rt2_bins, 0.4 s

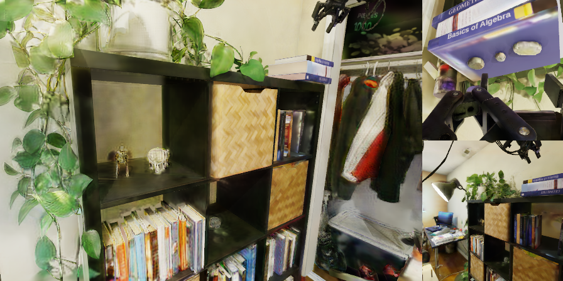R 555 -261 211, 58 -27 -77, 46 89 2, 68. Camera 79 696 -103, 77 -61 -19, -62 -79 3

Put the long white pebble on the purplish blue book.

0 128 128 128 128 129 129 60
